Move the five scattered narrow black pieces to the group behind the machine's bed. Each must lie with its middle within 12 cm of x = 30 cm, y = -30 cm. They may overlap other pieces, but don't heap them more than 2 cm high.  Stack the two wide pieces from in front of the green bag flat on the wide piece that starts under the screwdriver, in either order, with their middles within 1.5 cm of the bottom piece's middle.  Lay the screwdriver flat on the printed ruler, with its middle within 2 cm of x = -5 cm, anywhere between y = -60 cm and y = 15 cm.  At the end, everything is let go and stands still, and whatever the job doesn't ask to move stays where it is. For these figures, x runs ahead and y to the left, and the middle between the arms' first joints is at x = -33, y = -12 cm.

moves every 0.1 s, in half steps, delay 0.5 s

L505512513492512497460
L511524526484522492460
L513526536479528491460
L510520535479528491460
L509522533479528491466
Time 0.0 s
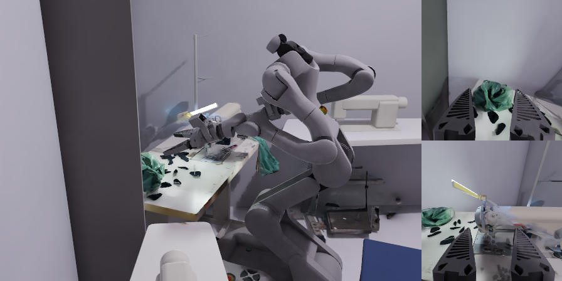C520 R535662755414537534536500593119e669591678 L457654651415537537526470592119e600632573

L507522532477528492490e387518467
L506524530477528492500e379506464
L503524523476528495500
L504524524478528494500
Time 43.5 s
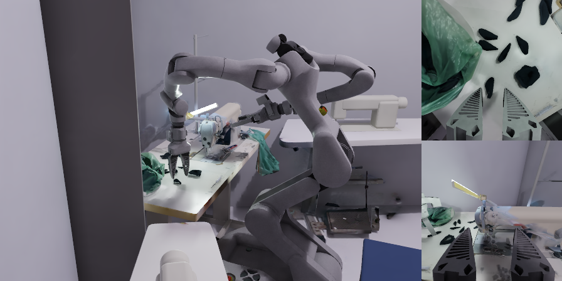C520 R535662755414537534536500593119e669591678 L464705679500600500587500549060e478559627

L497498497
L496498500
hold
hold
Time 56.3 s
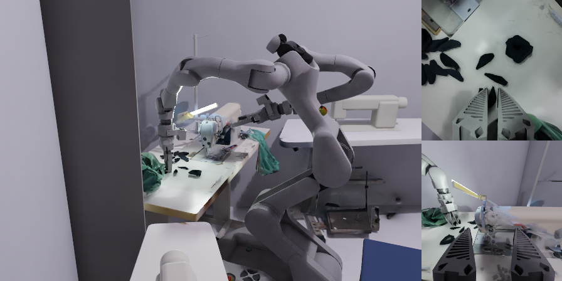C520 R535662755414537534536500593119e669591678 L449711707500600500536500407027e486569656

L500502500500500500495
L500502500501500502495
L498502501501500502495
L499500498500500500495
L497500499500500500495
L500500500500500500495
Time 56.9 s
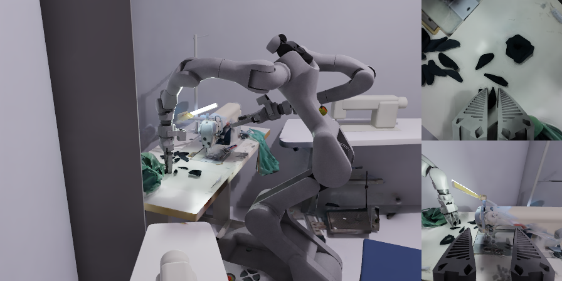C520 R535662755414537534536500593119e669591678 L449712707500600500536500407025e487570656

L502500499500500500495
L502500499500500500495
L502500499500500500495
L500500500500500500509
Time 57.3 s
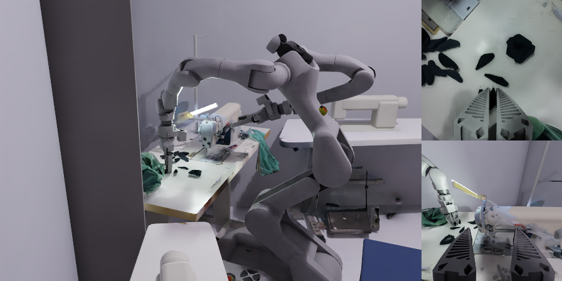C520 R535662755414537534536500593119e669591678 L449712708500600500536500407016e487570656

hold
hold
L514468533503488497500
L528438568508478492500
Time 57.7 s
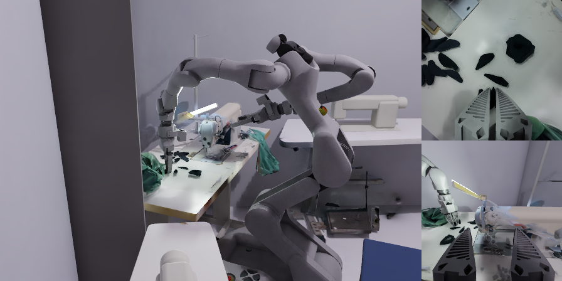C520 R535662755414537534536500593119e669591678 L449712707500600500536500407014e487569656

L523446581510474492500
L511472573508476492500
L510486572507476491500
L512494545504484494500
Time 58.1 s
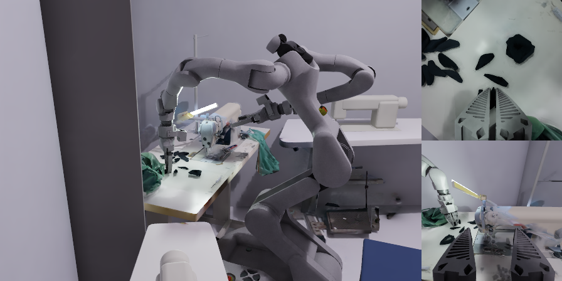C520 R535662755414537534536500593119e669591678 L450711708500600501537500407014e487569656

L511498547506480493500
L512498564511470489500
L510500546507478491500
L510506535507478491500
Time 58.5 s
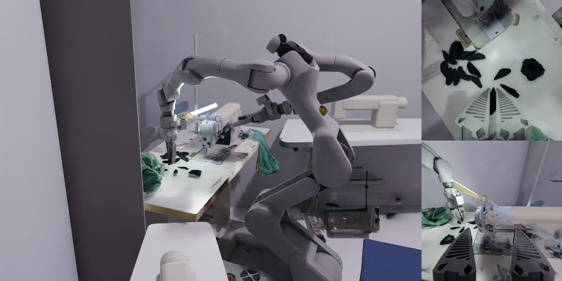C520 R535662755414537534536500593119e669591678 L453702723505600507552504415014e489568659

L512502545510470487500
L506504530507478491500
L506506524508476492500
L508504529511468489500
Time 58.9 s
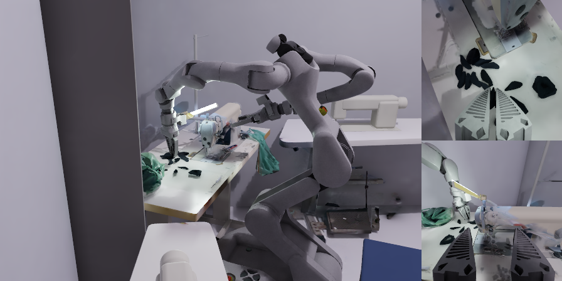C520 R535662755414537534536500593119e669591678 L454701735509599514566505425014e492574664

L502504516505478491500
L504506514505478491500
L507506521509474490500e482508477
L505506513508480492500e482508477
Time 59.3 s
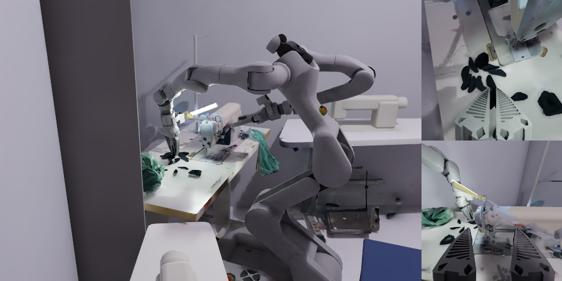C520 R535662755414537534536500593119e669591678 L456701742512597522578504437014e493577665

L500516500502488495500
L502512506501492497500
L504510509503492497500
L505508511503494497500
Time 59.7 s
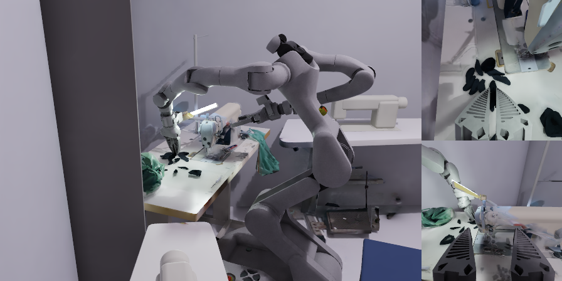C520 R535662755414537534536500593119e669591678 L457701747514594530588502452014e492578664

L506508508501494497500
L505508507
L504510505
L502506504
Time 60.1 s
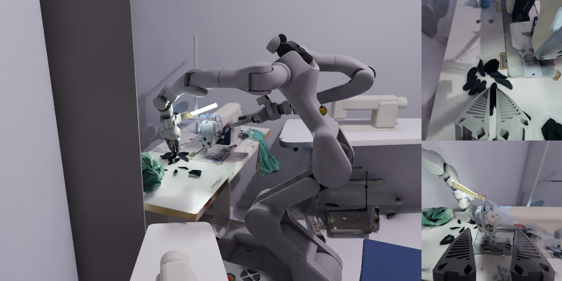C520 R535662755414537534536500593119e669591678 L456703747513594532591501458014e491580662

L503502503
L503500503
L504500505
L502500504
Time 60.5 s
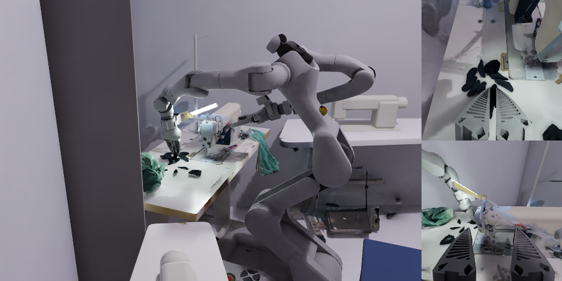C520 R535662755414537534536500593119e669591678 L456705748513594532592501461014e491581663

hold
hold
hold
L503498501502500499527
L503498501502500499527
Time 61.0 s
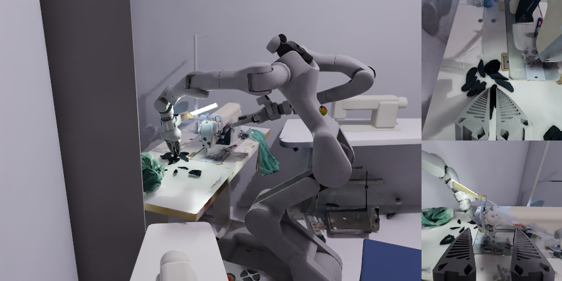C520 R535662755414537534536500593119e669591678 L456706748513594533592501461014e492582663

L497486499500502500515
L497476497
L491476484499504503500
L487482473497508503500
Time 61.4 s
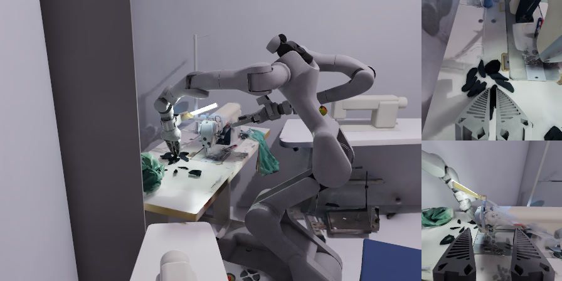C520 R535662755414537534536500593119e669591678 L457706748513594533592500461025e491581663

L476490452494514507500
L469498437492520508500
L468500429490524508500
L479498455494516507500
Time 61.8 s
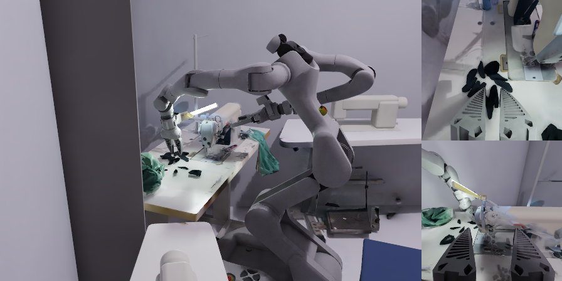C520 R535662755414537534536500593119e669591678 L457703747514593533591501459039e490579662

L480502458492520508500
L475508445489528511500
L480504463492520508500e494500490
L485502469492522508500
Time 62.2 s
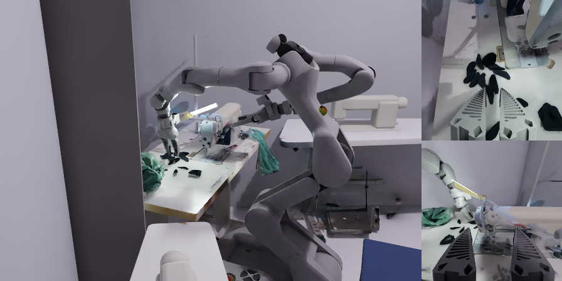C520 R535662755414537534536500593119e669591678 L452702736513596526585502448039e488576658

L486510462490528508500
L490508472492522508500
L492502482492522508500
L490504476489528511500
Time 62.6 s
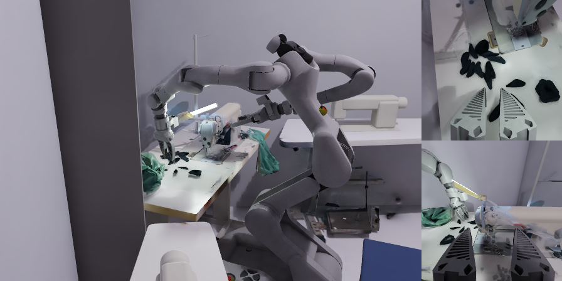C520 R535662755414537534536500593119e669591678 L448703728511598519577504436039e487575657

L493502483492522508500
L495500487494520507500
L491502484492520508500
L495502487492520508500
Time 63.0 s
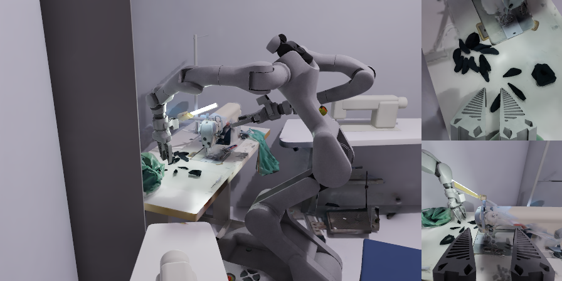C520 R535662755414537534536500593119e669591678 L446704722508599511565503424039e487576657

L496502491493516505500
L495500489495512504500
L495502487497508503500
L495502489497508503500
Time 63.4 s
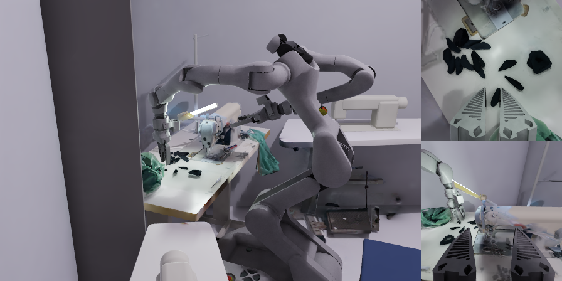C520 R535662755414537534536500593119e669591678 L444705719504600505552502415039e488576659

L492502490499508503500
L496502495
L497502497e504496505
Le504496505
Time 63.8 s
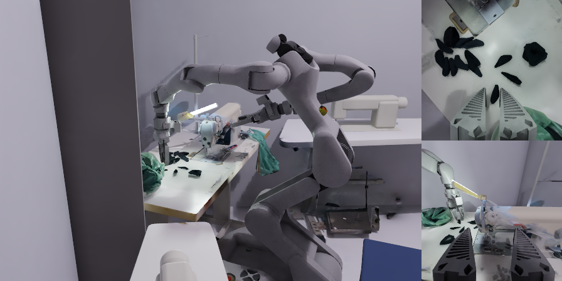C520 R535662755414537534536500593119e669591678 L443705717501600501545500411039e489576660

L500496506
L500496504
L500498504
hold
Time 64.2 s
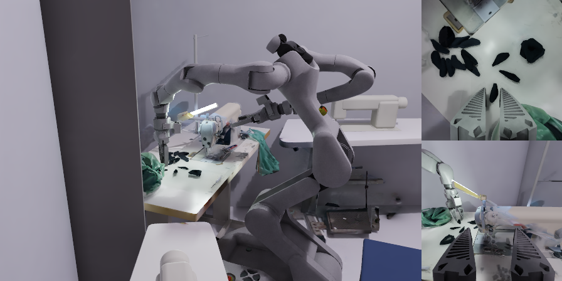C520 R535662755414537534536500593119e669591678 L443706715501600500542500409039e489575660

hold
hold
L498512496
L498520494
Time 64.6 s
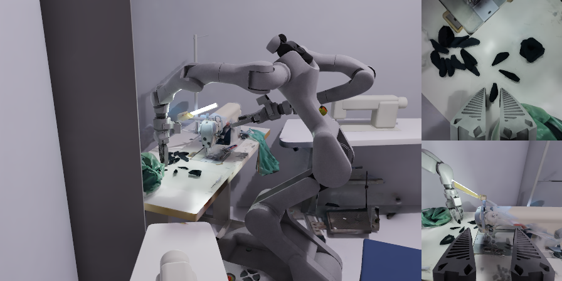C520 R535662755414537534536500593119e669591678 L443705716500600500542500409039e489575661

L497522493
L498518494
L498516496
L498514496
L498512496
L498512496
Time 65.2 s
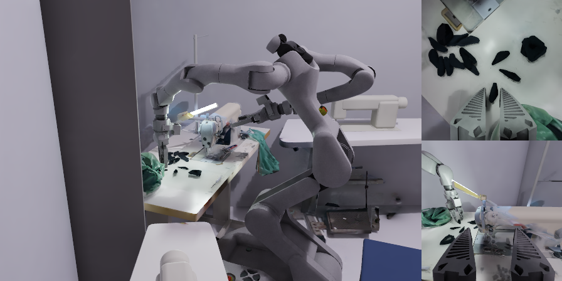C520 R535662755414537534536500593119e669591678 L442708715500600501542500409039e489577661

L498512496
L499510498
L499506498
hold
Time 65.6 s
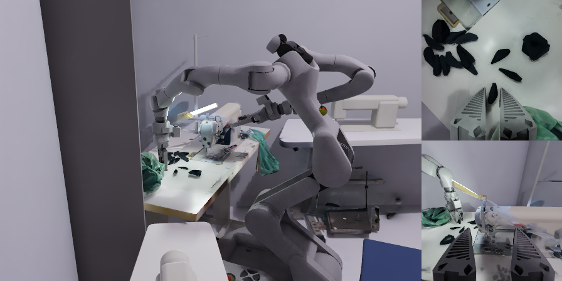C520 R535662755414537534536500593119e669591678 L442710714500600501542500409039e490579661

hold
hold
L499502498498500501495
L500502500498500501495
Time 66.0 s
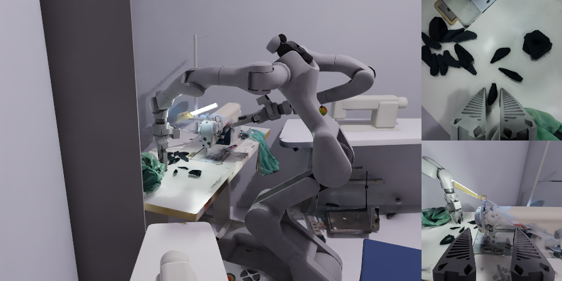C520 R535662755414537534536500593119e669591678 L442712714500600501542500409039e490580661

L502502499498500501495
L501500497500500500495
L501500497500500500495
L497498499500500500495
L498500501500500500495
L500500500500500500495
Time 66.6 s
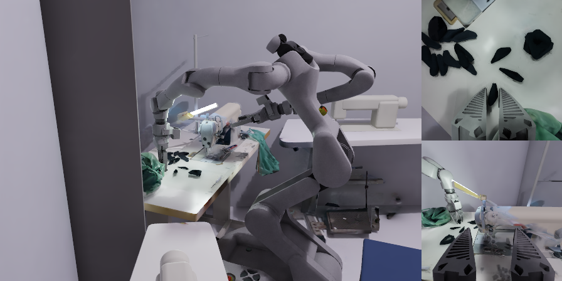C520 R535662755414537534536500593119e669591678 L441712714500600500542500409034e490581662

L503500501500500500495
L503500501500500500495
L500500500500500500495
L500500500500500500495
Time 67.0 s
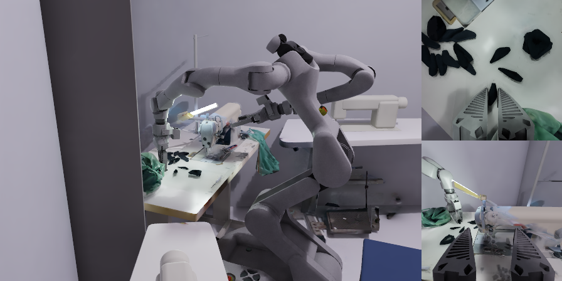C520 R535662755414537534536500593119e669591678 L441712714500600500542500409024e490581661

L500500500500500500495
L500478506502492499509
L500454511504486498500
L501452528507480497500
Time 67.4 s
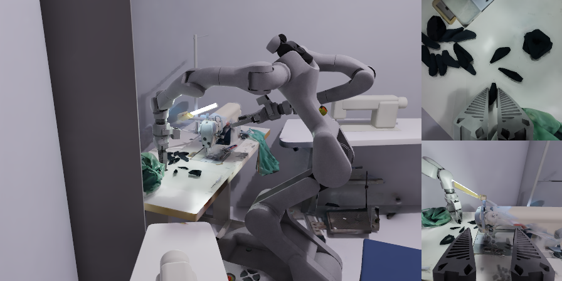C520 R535662755414537534536500593119e669591678 L442712714500600500542500409022e490580661

L501462539507476495500
L506478552508468494500
L506490562510462494500
L509498559510462494500
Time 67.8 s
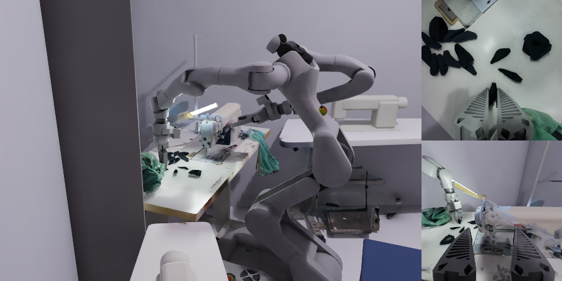C520 R535662755414537534536500593119e669591678 L442709715501600501546501411021e490579661

L511502552510462492500
L508504546511462491500
L508504540511462491500
L505504533510460494500
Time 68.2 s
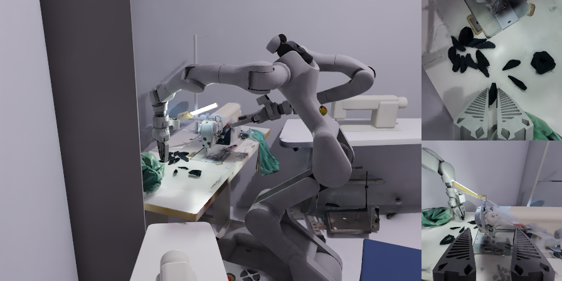C520 R535662755414537534536500593119e669591678 L442703725503600508564505423022e491577663

L504504531510460494500
L505504522510462494500
L503506518510462494500
L501506513510462492500
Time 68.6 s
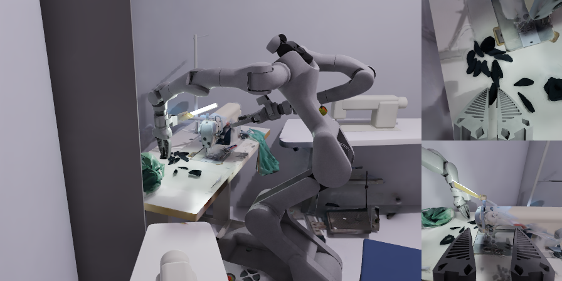C520 R535662755414537534536500593119e669591678 L444703734505599516580506440022e494580666

L501506513510462492500
L502510510510462492500
L503512507510464492500
L503514503504476494500
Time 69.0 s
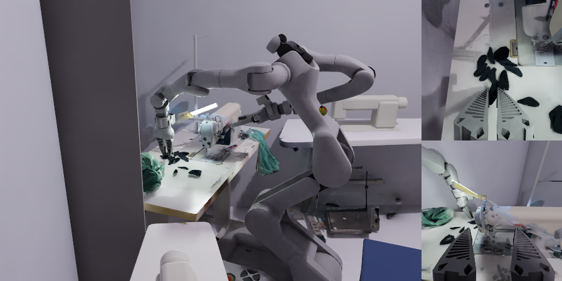C520 R535662755414537534536500593119e669591678 L445703741503596526594506467022e492580664

L504516498501488497500
L504514505502492499500e496518491
L504512505503494497500e497518493
L504518498501494497500
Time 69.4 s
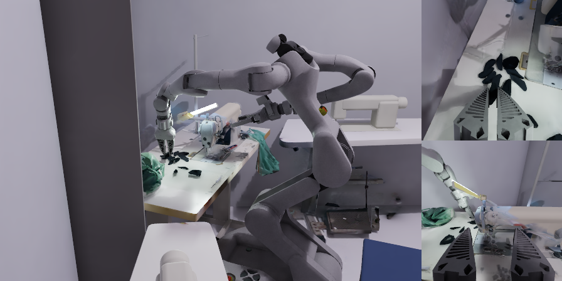C520 R535662755414537534536500593119e669591678 L445704745500594535600502493022e489580660

L502510499
L502506499
L504508498
L503506501
